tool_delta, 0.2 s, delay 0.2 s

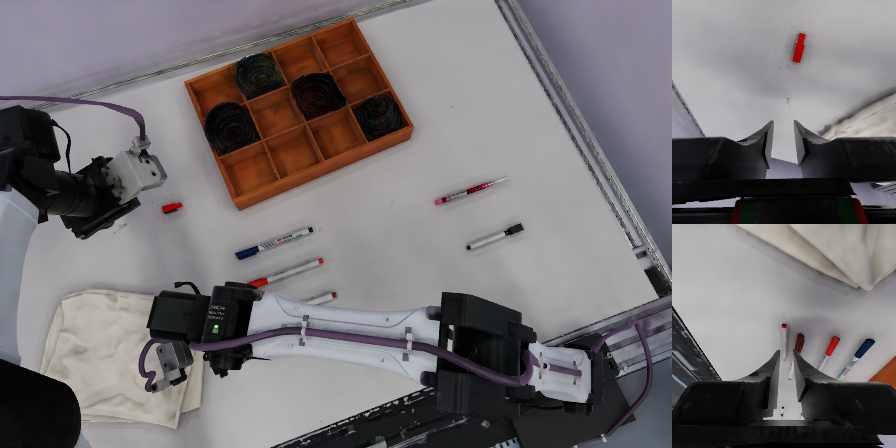R -116 713 26, -17 98 -9, -43 1 90, 21. L -377 675 212, 9 97 24, 49 17 -85, 31. Camera 755, 0 96 27, 100 0 0

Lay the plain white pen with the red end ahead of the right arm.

R502501518499501499499 L500500500500500500501
